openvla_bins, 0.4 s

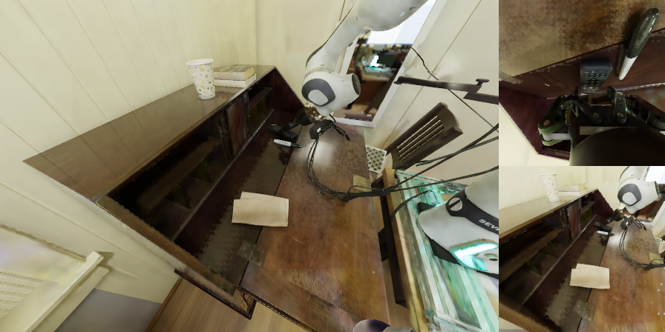R 182 -191 781, -46 18 87, -72 50 -48, 70. Camera 454, -5 -72 -69

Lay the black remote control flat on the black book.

128 134 135 128 128 128 203
